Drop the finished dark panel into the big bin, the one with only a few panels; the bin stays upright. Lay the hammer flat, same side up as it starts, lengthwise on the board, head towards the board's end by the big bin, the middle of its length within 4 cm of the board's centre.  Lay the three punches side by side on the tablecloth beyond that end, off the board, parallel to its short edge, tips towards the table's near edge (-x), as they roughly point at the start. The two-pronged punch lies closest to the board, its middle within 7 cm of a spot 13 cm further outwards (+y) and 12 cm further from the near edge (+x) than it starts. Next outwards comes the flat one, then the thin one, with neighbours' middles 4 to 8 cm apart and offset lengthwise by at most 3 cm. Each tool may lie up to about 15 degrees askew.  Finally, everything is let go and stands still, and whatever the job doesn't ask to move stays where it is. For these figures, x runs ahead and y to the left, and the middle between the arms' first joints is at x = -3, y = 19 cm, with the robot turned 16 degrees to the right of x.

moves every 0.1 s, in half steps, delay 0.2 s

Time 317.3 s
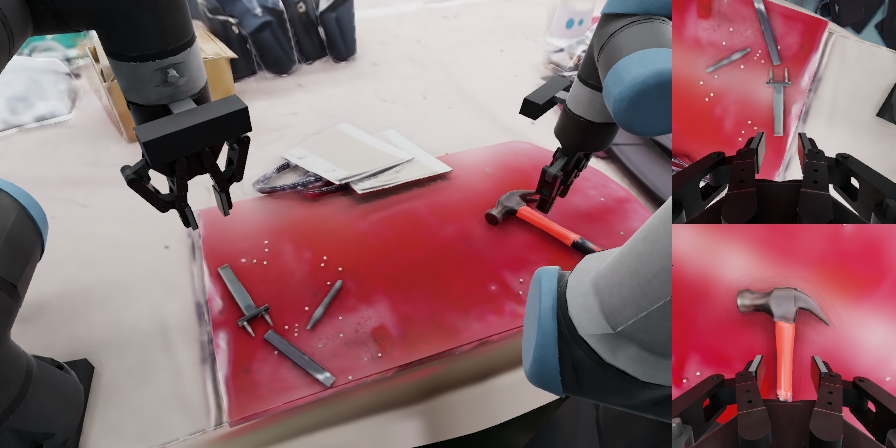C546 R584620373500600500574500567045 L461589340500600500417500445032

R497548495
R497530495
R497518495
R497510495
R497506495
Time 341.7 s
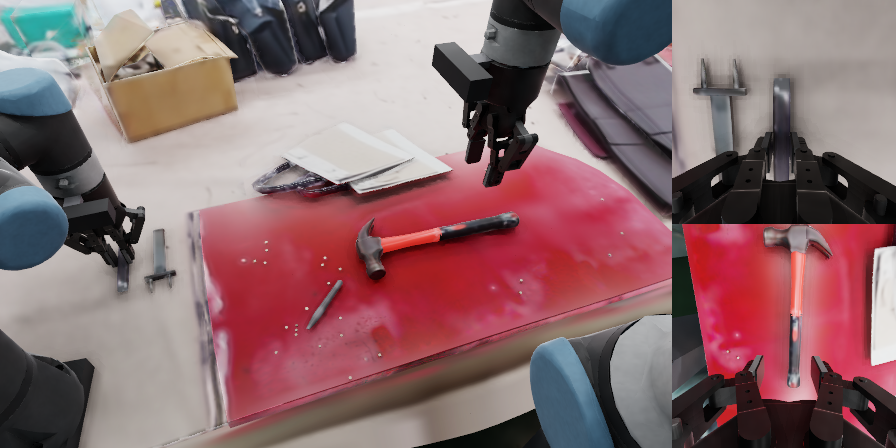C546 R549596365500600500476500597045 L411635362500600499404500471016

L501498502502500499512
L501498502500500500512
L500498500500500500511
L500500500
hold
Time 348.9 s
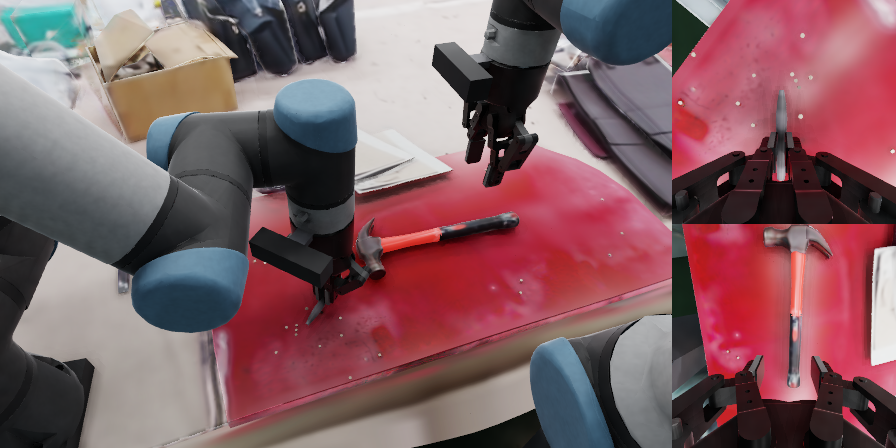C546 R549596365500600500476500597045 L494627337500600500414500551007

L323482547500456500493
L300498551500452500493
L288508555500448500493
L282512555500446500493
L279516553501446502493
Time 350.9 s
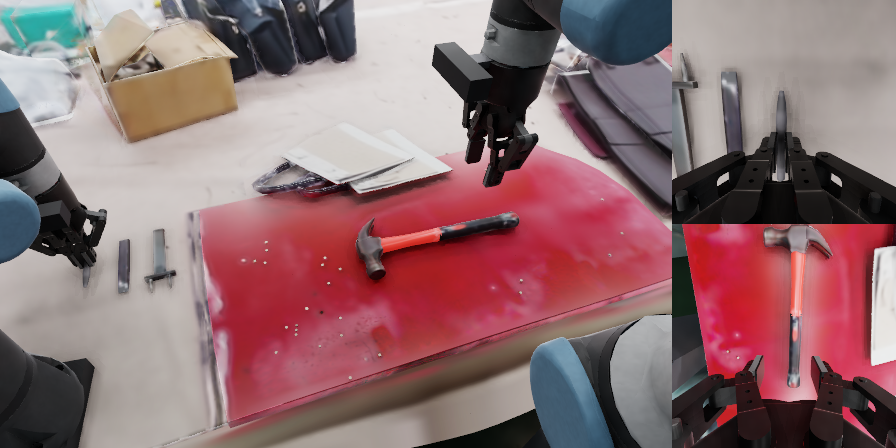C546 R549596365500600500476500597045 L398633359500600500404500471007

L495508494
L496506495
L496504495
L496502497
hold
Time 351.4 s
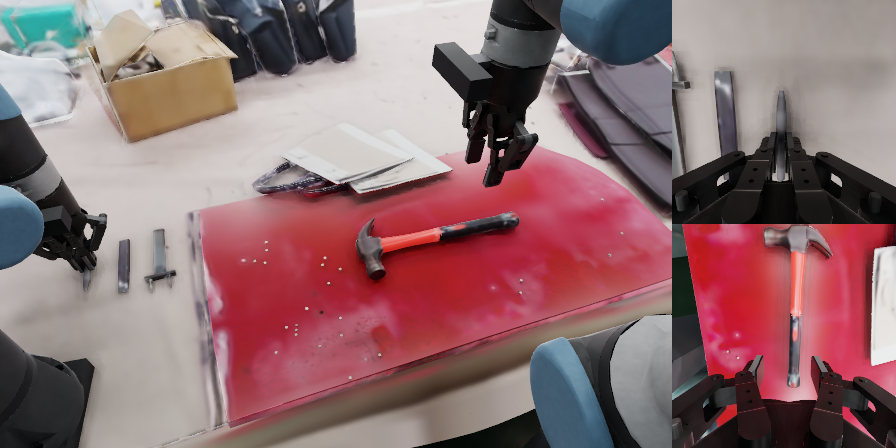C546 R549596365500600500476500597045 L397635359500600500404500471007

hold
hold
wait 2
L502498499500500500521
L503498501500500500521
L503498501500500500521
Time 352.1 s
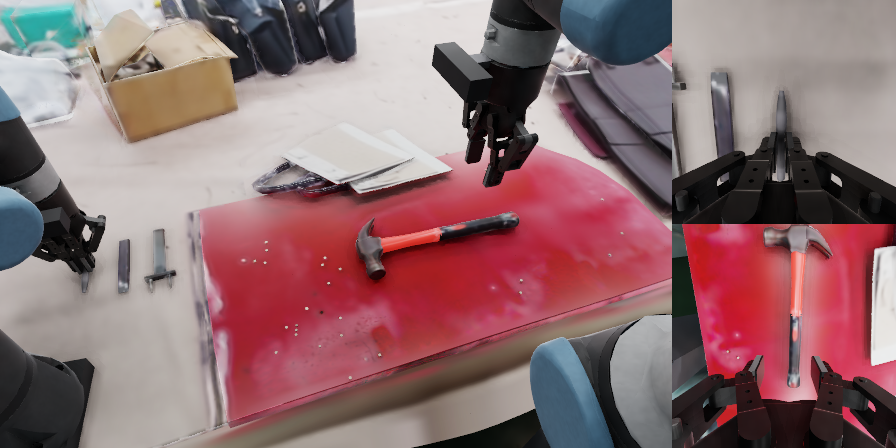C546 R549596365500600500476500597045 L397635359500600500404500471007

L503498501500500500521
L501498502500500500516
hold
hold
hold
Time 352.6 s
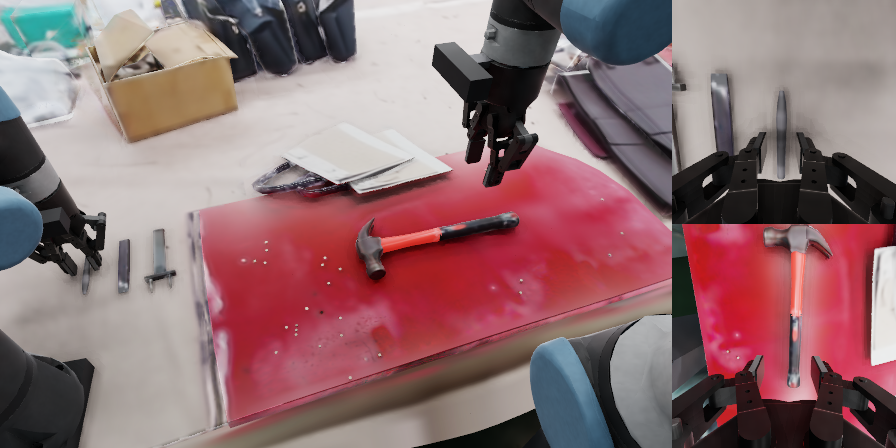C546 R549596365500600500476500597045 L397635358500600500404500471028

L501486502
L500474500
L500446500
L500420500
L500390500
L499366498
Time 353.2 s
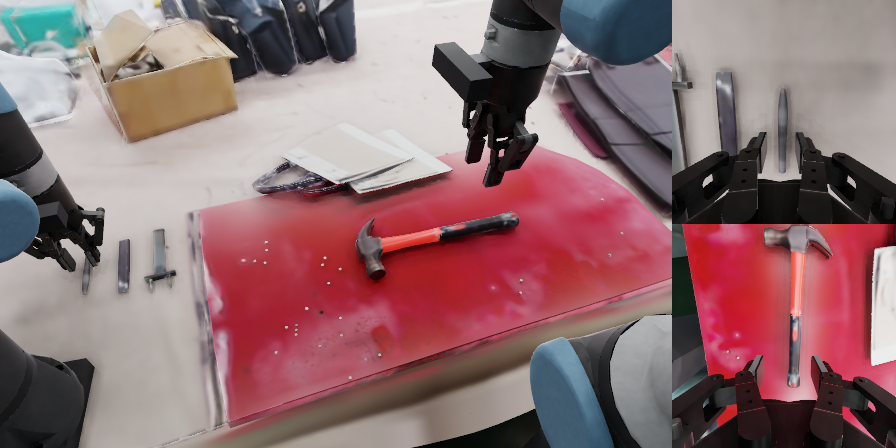C546 R549596365500600500476500597045 L397632359500600500404500471028

L499364498
L498368496
L498392496
L498416496
L498446496
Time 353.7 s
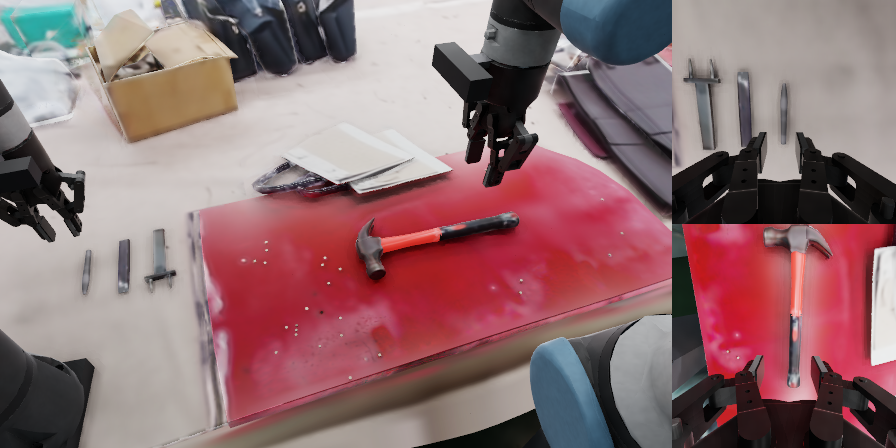C546 R549596365500600500476500597045 L397614359500600500404500471028

L499468498
L499484498
L500492500
hold
hold
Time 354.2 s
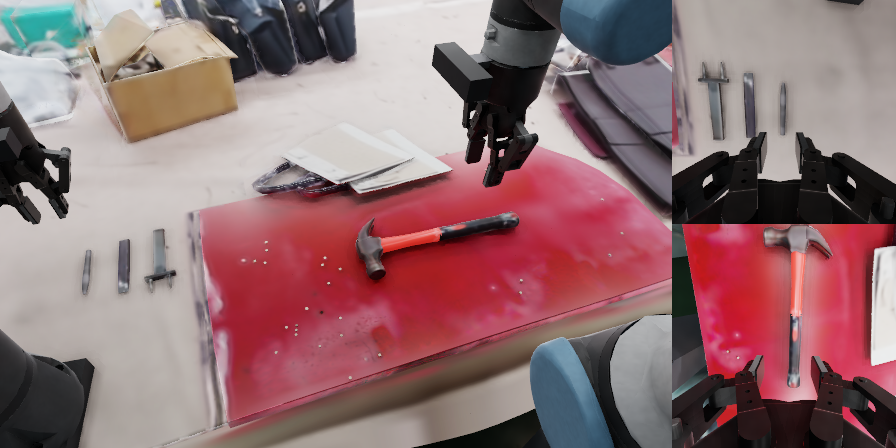C546 R549596365500600500476500597045 L397605359500600500404500471028

hold
hold
hold
hold
hold
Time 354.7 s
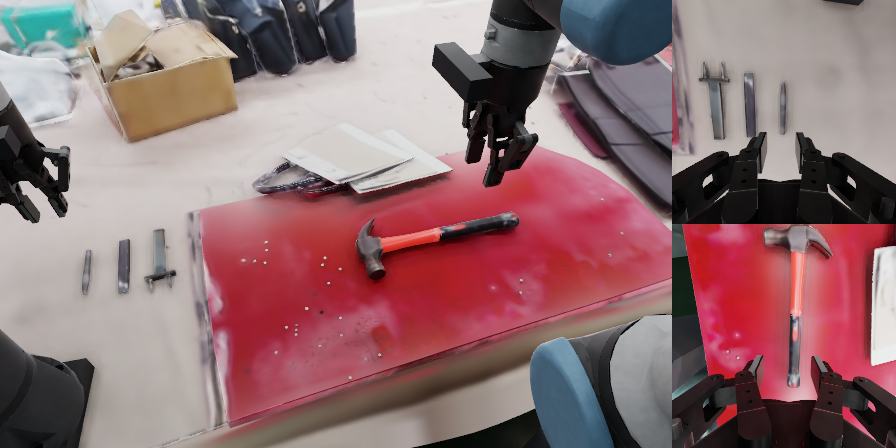C546 R549596365500600500476500597045 L397605359500600500404500471028

hold
hold
hold
hold
hold
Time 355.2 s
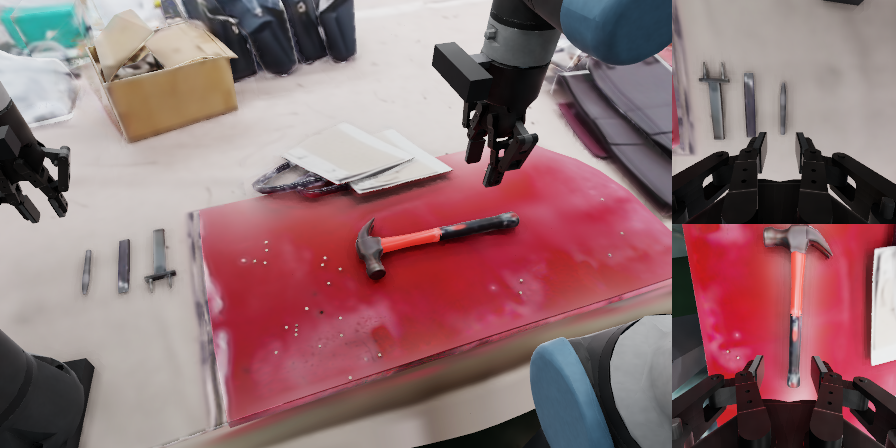C546 R549596365500600500476500597045 L397605359500600500404500471028

hold
hold
hold
hold
hold
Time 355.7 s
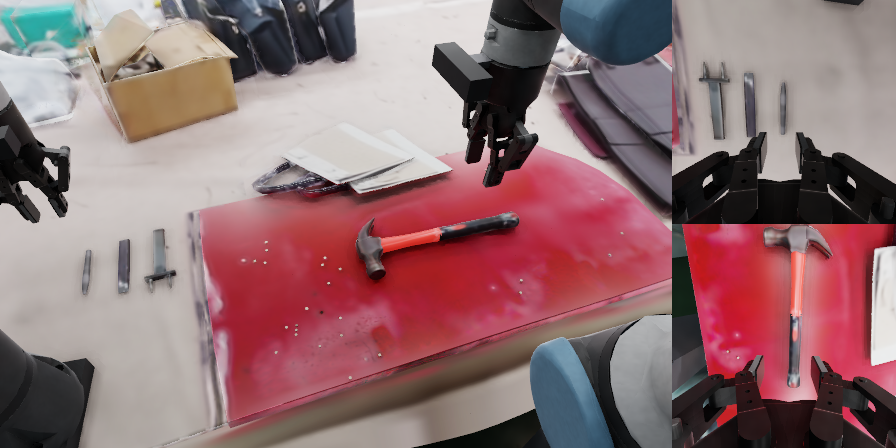C546 R549596365500600500476500597045 L397605359500600500404500471028

done
